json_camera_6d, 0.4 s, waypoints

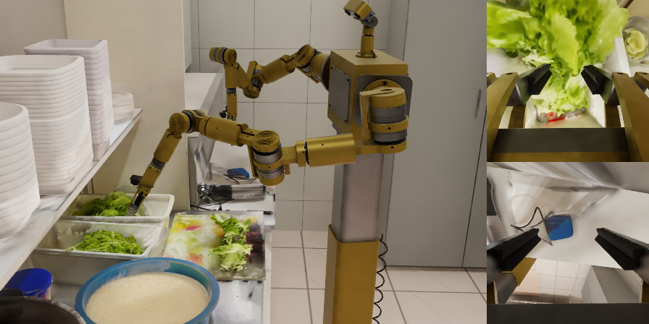R -48 -84 2424, 1 94 34, -10 -33 94, 91. L -359 170 1774, -47 75 46, 16 -44 88, 55. Camera 842, 0 -94 -34
{"right": {"position": [-0.048, -0.084, 2.424], "rotation": [-0.995, 0.047, -0.089, -0.099, -0.332, 0.938], "gripper": 0.091}, "left": {"position": [-0.359, 0.170, 1.774], "rotation": [-0.868, -0.489, -0.086, 0.160, -0.440, 0.884], "gripper": 0.055}}

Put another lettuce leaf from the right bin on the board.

{"right": {"position": [-0.048, -0.084, 2.424], "rotation": [-0.995, 0.047, -0.088, -0.099, -0.332, 0.938], "gripper": 0.091}, "left": {"position": [-0.361, 0.181, 1.773], "rotation": [-0.869, -0.488, -0.086, 0.159, -0.437, 0.885], "gripper": 0.072}}
